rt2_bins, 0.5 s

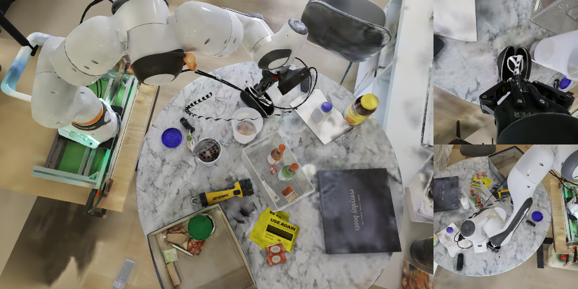R 567 253 93, -15 -19 -97, -59 -77 25, 13. Camera 498 -303 1166, -5 28 -96, 98 19 0

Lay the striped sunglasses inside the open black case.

0 128 128 112 128 128 126 254
